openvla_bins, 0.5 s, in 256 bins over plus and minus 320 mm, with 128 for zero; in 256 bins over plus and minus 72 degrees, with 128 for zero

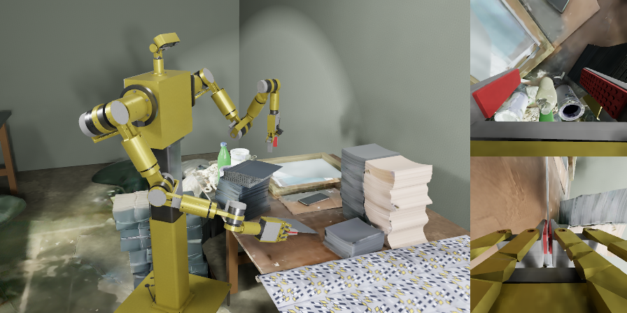R 250 321 1770, 75 17 64, 31 -94 -12, 1. L 200 -37 2218, -1 94 34, -38 32 -87, 83. Camera 987, 0 -94 -34

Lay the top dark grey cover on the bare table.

128 135 131 125 127 132 72 128 128 128 128 128 128 255
